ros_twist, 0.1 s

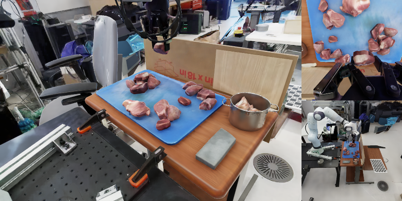R 582 83 184, 1 2 -100, -3 100 2, 50. Camera 169 -349 358, 52 66 -54, 73 -67 -11

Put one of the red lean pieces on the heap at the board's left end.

twist: {linear: {x: -0.002, y: 0.001, z: -0.004}, angular: {x: 0.00, y: 0.00, z: 0.00}}
gripper: {position: 0.011}
